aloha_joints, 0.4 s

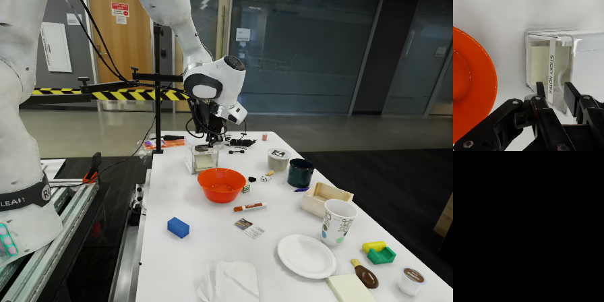R joints 9 21 25 -126 35 150 -10, 452 379 164, -12 44 -89, -20 87 46, 24. Camera 340 -513 514, 18 90 -39, 98 -16 8
[0.164, 0.373, 0.432, -2.197, 0.605, 2.622, -0.176, 0.29]

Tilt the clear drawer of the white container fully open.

[0.159, 0.380, 0.439, -2.186, 0.625, 2.630, -0.201, 0.29]
